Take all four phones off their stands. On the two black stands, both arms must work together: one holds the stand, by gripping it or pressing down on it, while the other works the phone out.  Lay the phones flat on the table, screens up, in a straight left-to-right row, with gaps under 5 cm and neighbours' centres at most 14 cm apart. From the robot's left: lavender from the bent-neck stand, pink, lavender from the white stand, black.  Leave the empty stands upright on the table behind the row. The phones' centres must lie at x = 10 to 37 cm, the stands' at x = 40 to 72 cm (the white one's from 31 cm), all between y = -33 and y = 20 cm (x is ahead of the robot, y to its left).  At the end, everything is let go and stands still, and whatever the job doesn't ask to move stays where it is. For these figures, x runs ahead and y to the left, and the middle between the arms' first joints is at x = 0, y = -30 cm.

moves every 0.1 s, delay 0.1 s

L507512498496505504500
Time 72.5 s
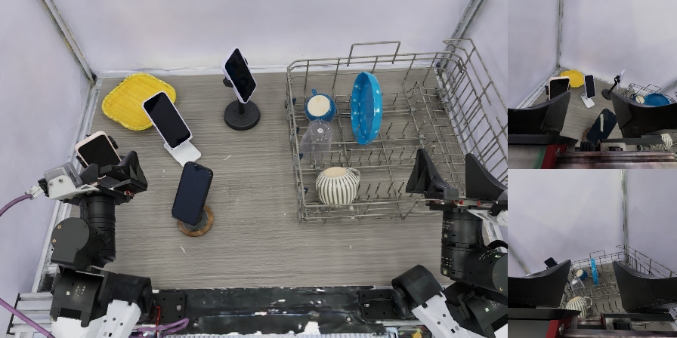C560 R579640340506455589598520504087 L423655348484488598594467511087

L514524495492511509500
L521536492488516512500
L527543489487519514500
L524535492489517512500
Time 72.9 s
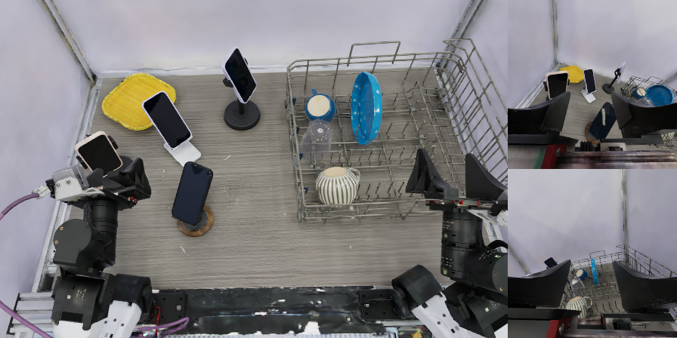C560 R579640340506455589598520504087 L425661347490494599596472507087

L526537492490518512500
L527537492490519513500
L525533493492517511500
L528534492491519512500
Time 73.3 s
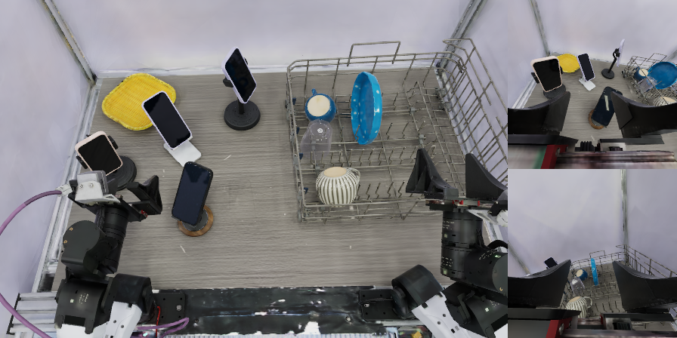C560 R579640340506455589598520504087 L431672345504505600598482497087

L529534492490519513500
L530537491488521514500
L530539491486521515500
L525540493486519515500
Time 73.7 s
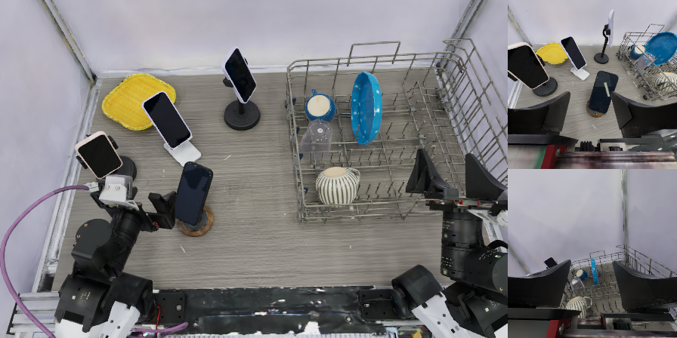C560 R579640340506455589598520504087 L439681344520517596598490481087

L524539495487518514500
L520535495489516511500
L516524496493513508500
L514518498496510505500
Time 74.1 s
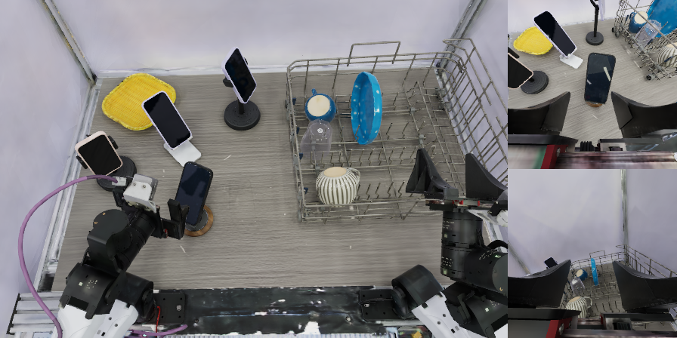C560 R579640340506455589598520504087 L444692343530533589595497469087

L513514499498509504500
L512513501499508503500
L510509502500506502500
L510506504501506501500
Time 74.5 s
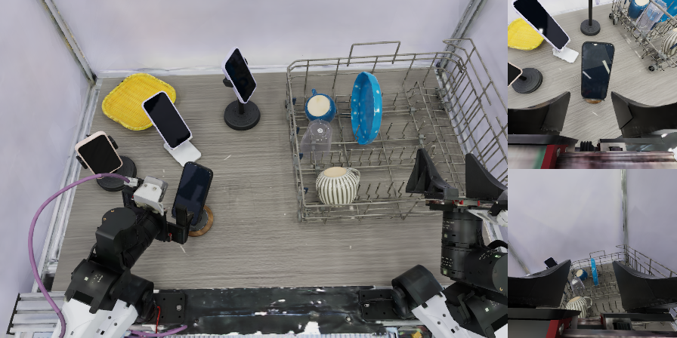C560 R579640340506455589598520504087 L446698342533539586593499464087

L510504504501506501500
L511504504502506500500
L510503504502505500500
L509501504502505500500
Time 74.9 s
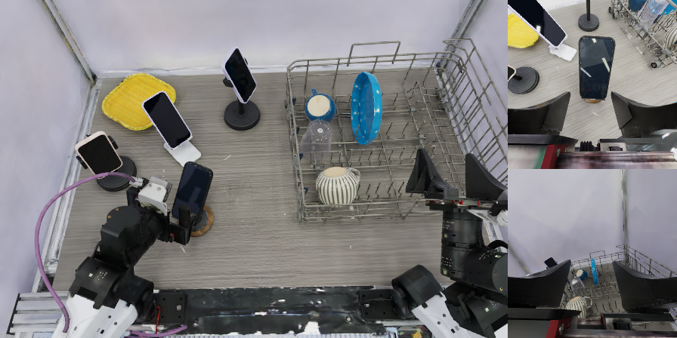C560 R579640340506455589598520504087 L447701343534542584593500463087

L509497503503505500500
L508495503503504500500
L508495502503504500500
L507495502503504500500
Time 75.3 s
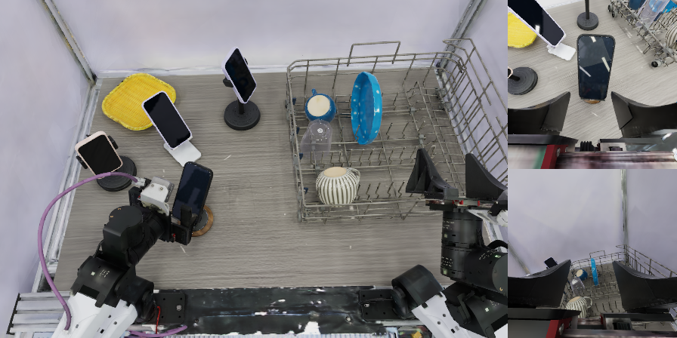C560 R579640340506455589598520504087 L447702343535542584592500462087

L505496503503503500500
L504496503503502500500
L504498501
L503499500
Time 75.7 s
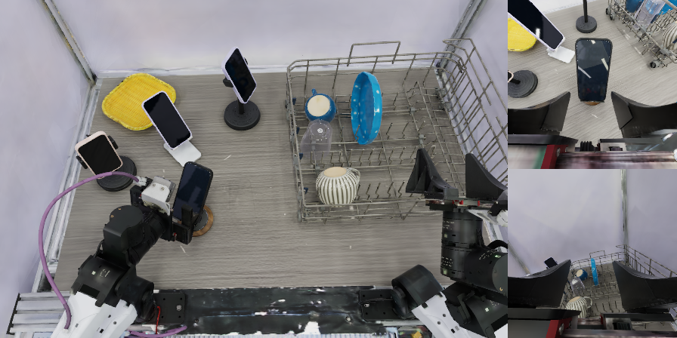C560 R579640340506455589598520504087 L448701344536540584592501460087

hold
hold
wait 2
L500508505503501497500
L501514509507502496500
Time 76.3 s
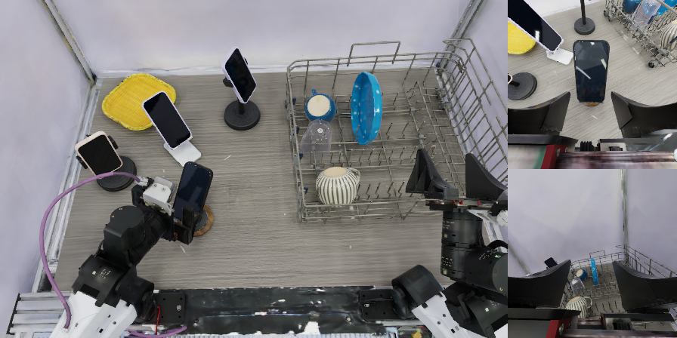C560 R579640340506455589598520504087 L449701344538539584591501459087

L502514509508503495500
L505504510509503495500
L509494510510503495500
L509493510509503496500
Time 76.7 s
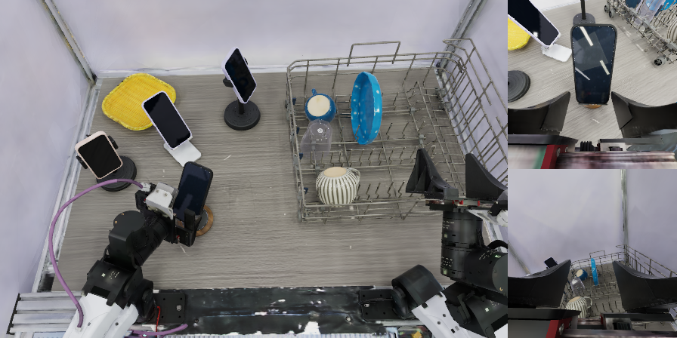C560 R579640340506455589598520504087 L449709346539536585591500458087

L505495508506501497500
L505497507500501500500
L505498507496501502500
L505499505495501502500
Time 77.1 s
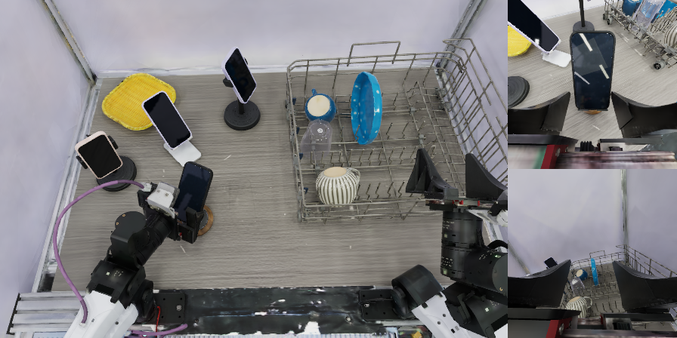C560 R579640340506455589598520504087 L450710348540533585590500457087

L505493506495501502500
L506484509497501501500
L505480510
L504483508
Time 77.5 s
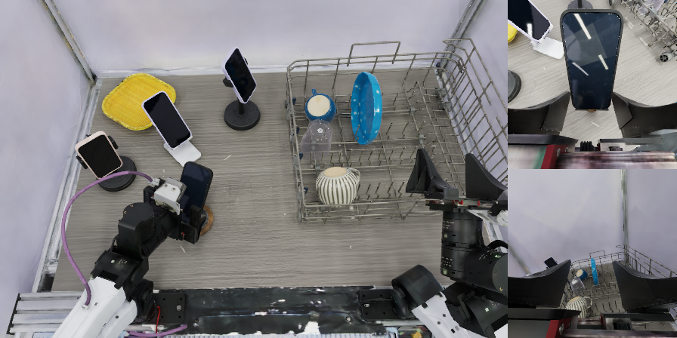C560 R579640340506455589598520504087 L451714349539545580590499457087

L503484505503500499500
L503482505504500498500
L503482505504500498500
L503482505504500498500
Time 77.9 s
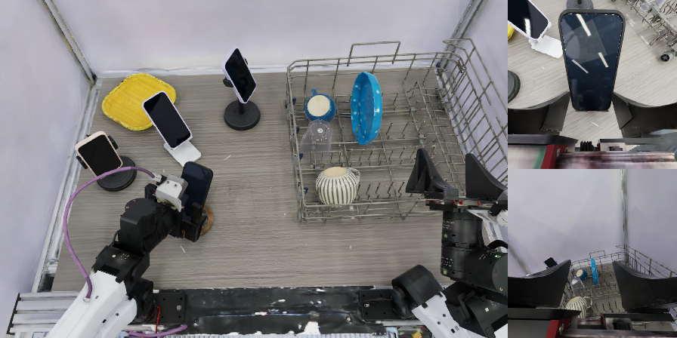C560 R579640340506455589598520504087 L451714349539546579590498456087

L503484504504500499500
L502490502
L500496501
L498499501
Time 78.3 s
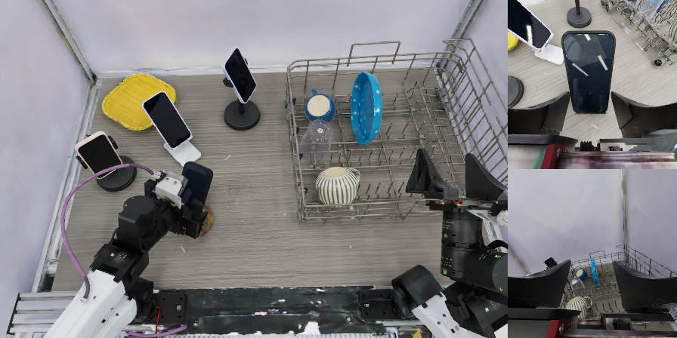C560 R579640340506455589598520504087 L452710350541543580589499455087

L498500501
L498500501
L498501500
hold
hold
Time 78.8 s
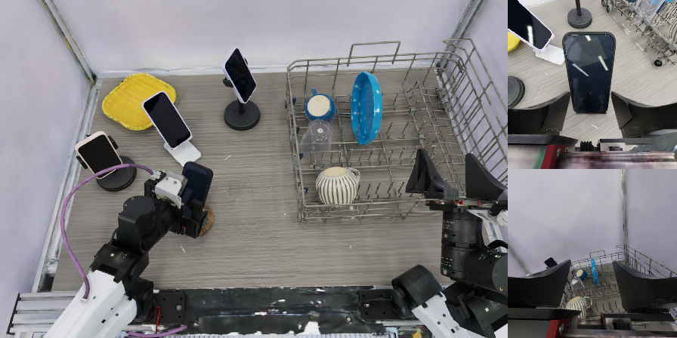C560 R579640340506455589598520504087 L452710350540543581590499456087

hold
L499502500
hold
L499502500499500500460
L500502499499500500460
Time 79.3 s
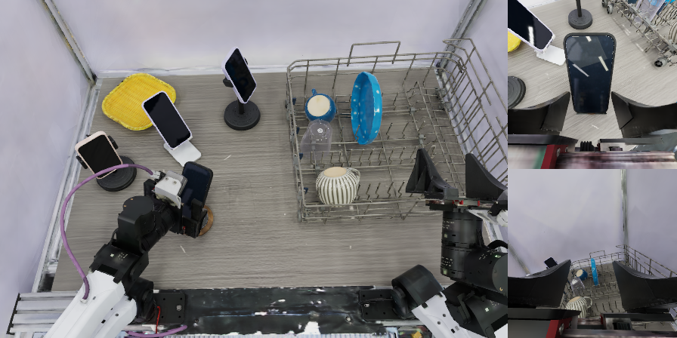C560 R579640340506455589598520504087 L452710350540542581590499456081

L500502499499500500460
L500502499499500500460
L499502500499500500460
hold
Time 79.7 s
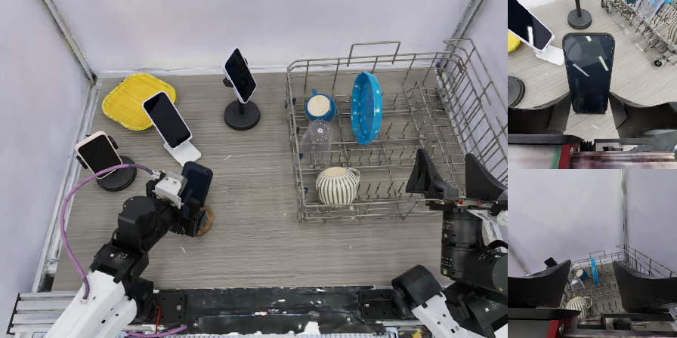C560 R579640340506455589598520504087 L452710350541542581590499455076

hold
L501497503
L503492506
L504484508
L505476509
L509466504498498499490
L513456501497497498490
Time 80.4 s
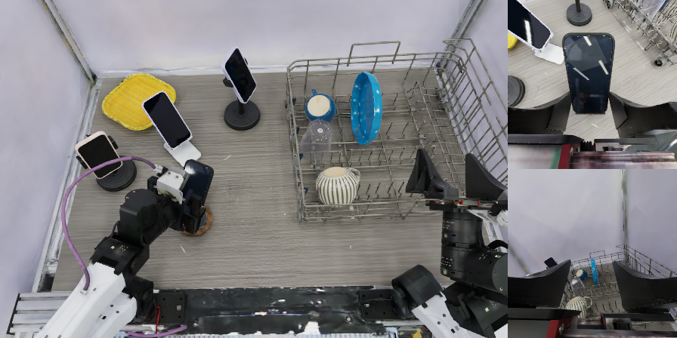C560 R579640340506455589598520504087 L453709351540548578590498456076

L521455494493494497490
L526463486489491497490
L528483476483486500490
L526497471480482503490
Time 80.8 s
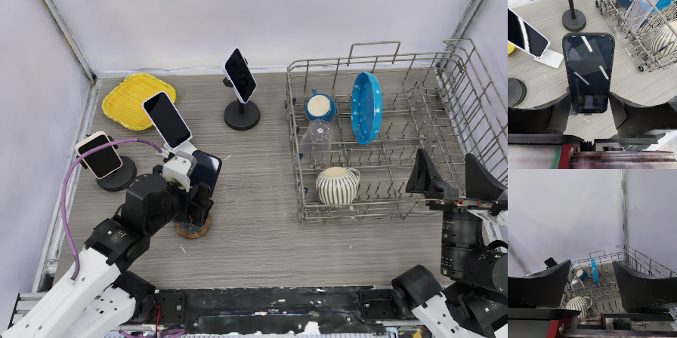C560 R579640340506455589598520504087 L460697349540554574590494456076

L525506474482480505490
L524509479485478505490
L519508486490479503490
L519512490490479502490
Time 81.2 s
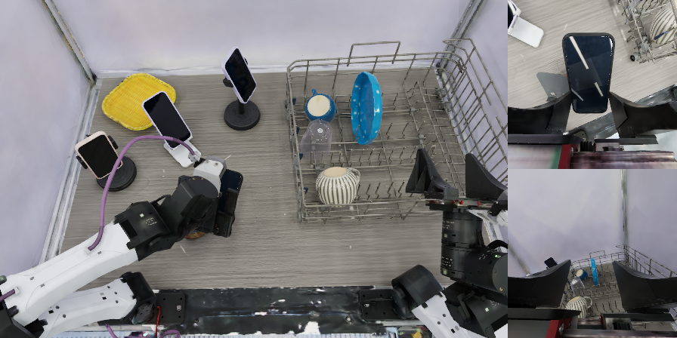C560 R579640340506455589598520504087 L472700339528573563594493466076

L520517491489480501490
L517510495493483499490
L516515495491484499490
L512518494489483499490
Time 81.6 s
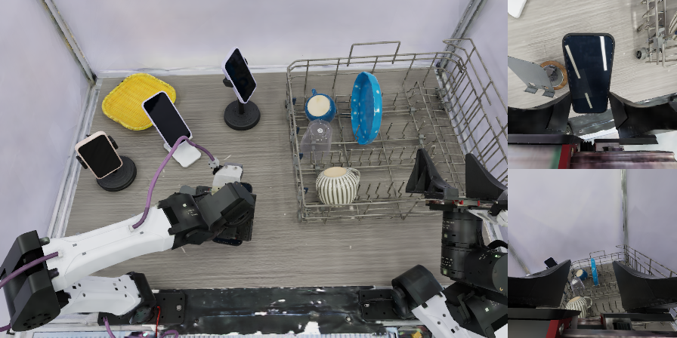C560 R579640340506455589598520504087 L478708336515583554598495481076

L510526495488484499490
L508532494488486499490
L505525495491489498490
L504523496495492497490
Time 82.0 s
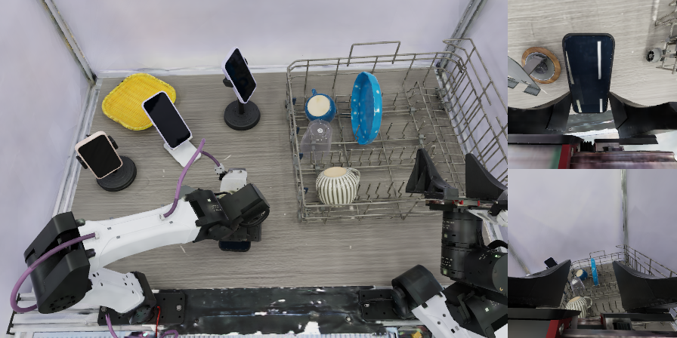C560 R579640340506455589598520504087 L481717334506589545600496494076

L501523498498494497490
L498523498499496498490
L497523498498497501490
L498519499498498502490
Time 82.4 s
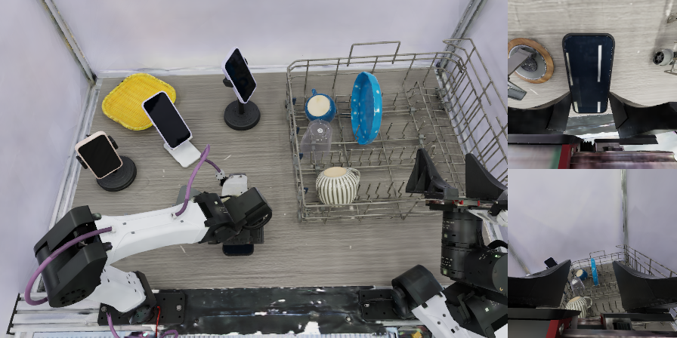C560 R579640340506455589598520504087 L482723333505591542600495499076

L499516500498498503490
L498512499498498502490
L497510499499498502490
L498508500499498502490
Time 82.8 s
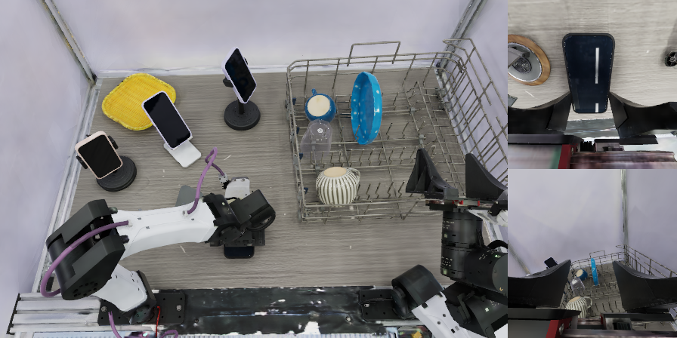C560 R579640340506455589598520504087 L482728333502592540600498500076

L498508500
L498508499499499503490
L498507500499499503490
L499504500
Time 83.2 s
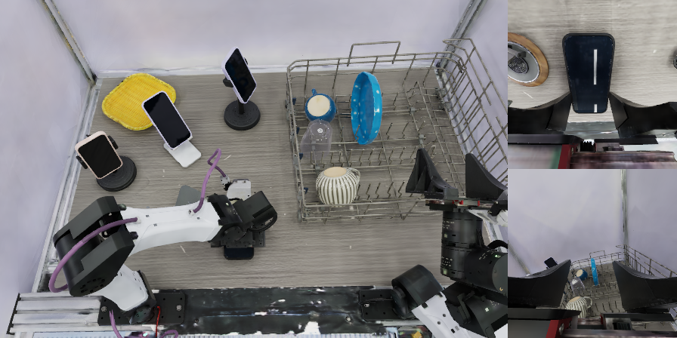C560 R579640340506455589598520504087 L482730333499592538600501500076

hold
L501497501
L502496502
L502496502
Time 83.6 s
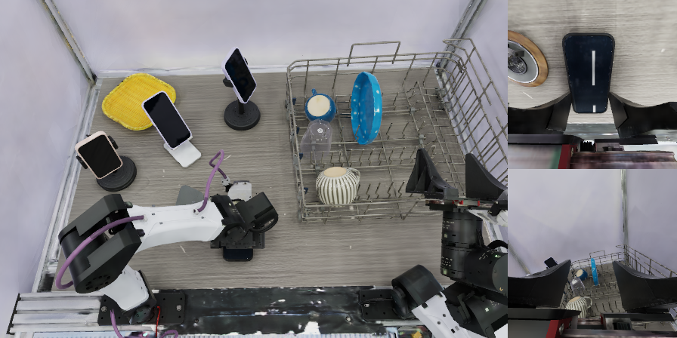C560 R579640340506455589598520504087 L481732333497593537600503500076

L501496502
L500497501
L499498500
L499498500
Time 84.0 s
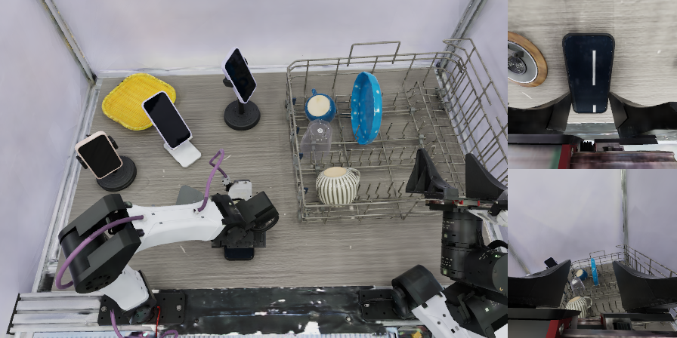C560 R579640340506455589598520504087 L482732333498593537600502500076

L499498500
L498498501
L498498501
L498498501
L499498500
hold
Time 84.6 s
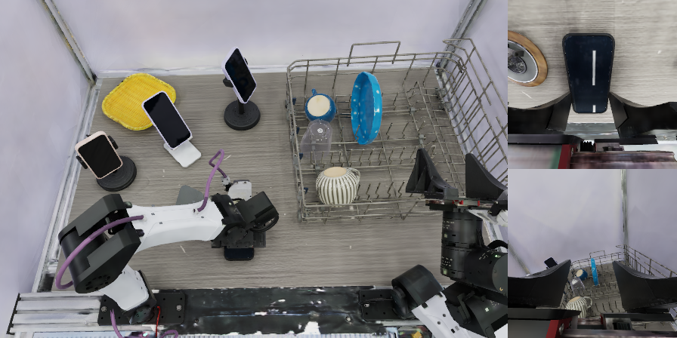C560 R579640340506455589598520504087 L482731333498593537600502501076

hold
hold
hold
hold
L500500501500500500514
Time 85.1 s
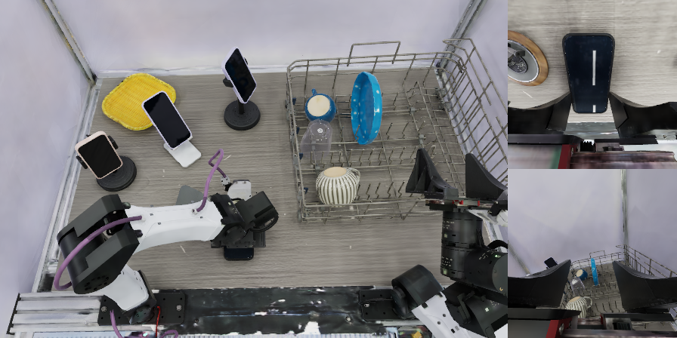C560 R579640340506455589598520504087 L482731333498593537600502501076

L500500501501500500511
L500500501500500500511
L499502499
L499504499
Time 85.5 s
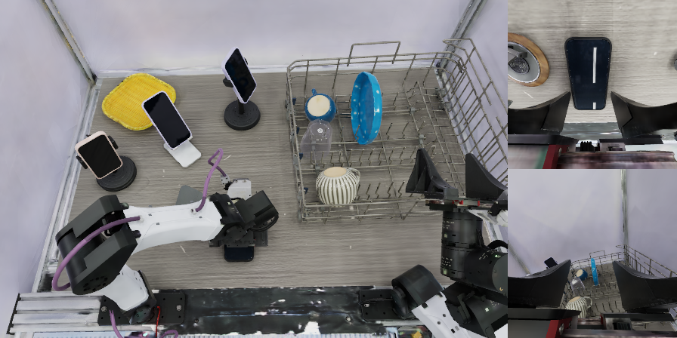C560 R579640340506455589598520504087 L482730334498592539600501501086

L499504498
L499504498
L499494498501500497500
L499485498503500493500
L499472498506500488500
L497465497507500485500
L491462498509502490500
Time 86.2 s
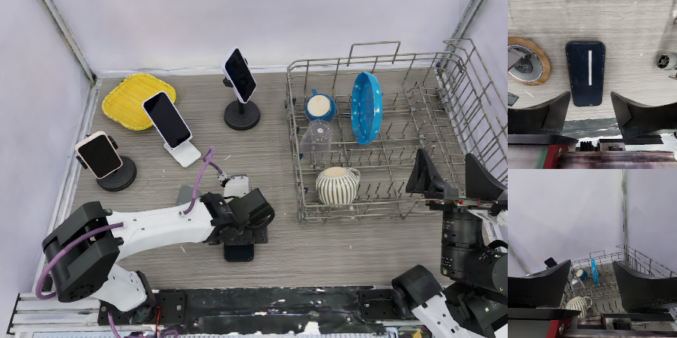C560 R579640340506455589598520504087 L483724334506590544600492501086

L486463499509504496500
L475470502513507501500
L468475506518510504500
L462475510522512504500
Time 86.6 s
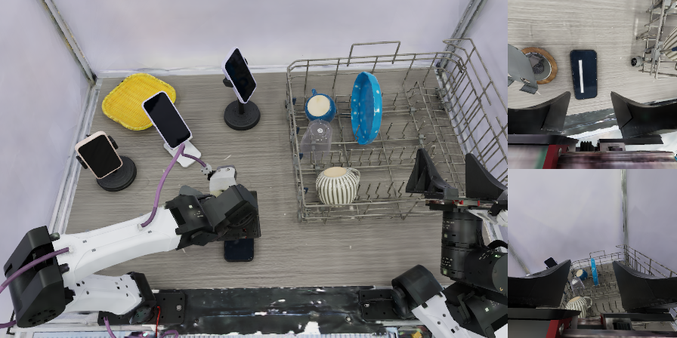C560 R579640340506455589598520504087 L481710335518582554598481497086

L458478512523514506500
L458480515523514505500
L460482518523514505500
L471489514518513505500
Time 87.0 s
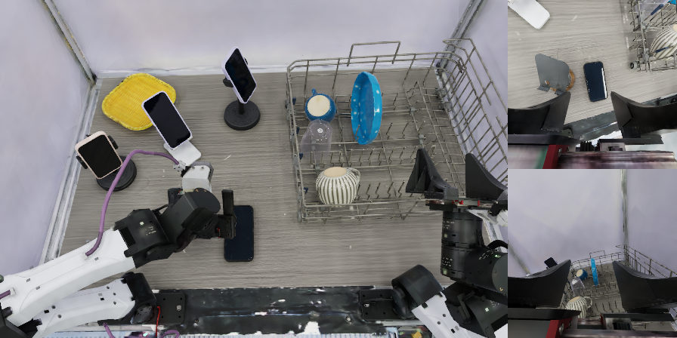C560 R579640340506455589598520504087 L468700338524568569597483484086

L475494513518515504500
L481498512517518503500
L487504508513517502500
L493501511516517502500
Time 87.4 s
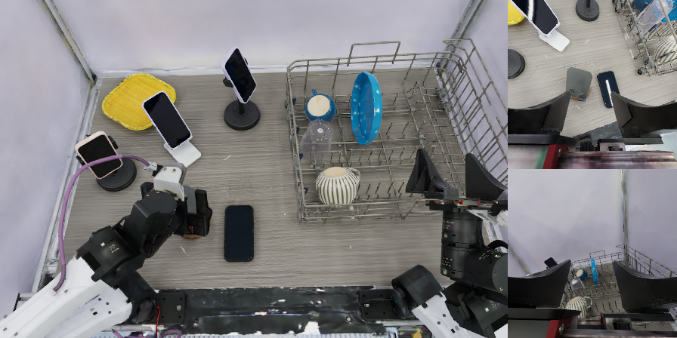C560 R579640340506455589598520504087 L454696342526554580597488477086

L502502511517519502500
L504505510516518502500
L507504510514515501500
L513502510512515501500
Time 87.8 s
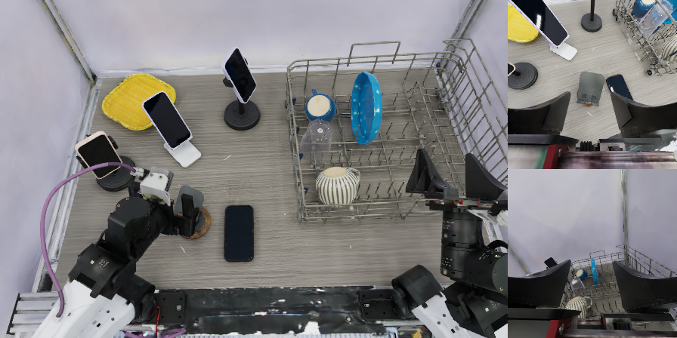C560 R579640340506455589598520504087 L448697345529544585595495470086

L516504509509514500500
L513505508508511500500
L511504508508509499500
L511505508508509499500
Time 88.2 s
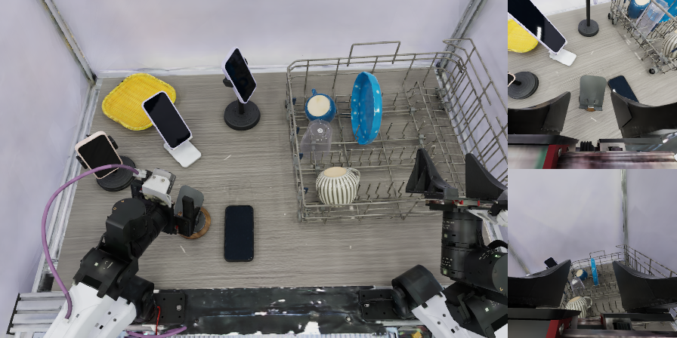C560 R579640340506455589598520504087 L449699347534540585593499463086

L510505508508508499500
L510501507507507499500
L511499504506507499500
L511497503505507499500
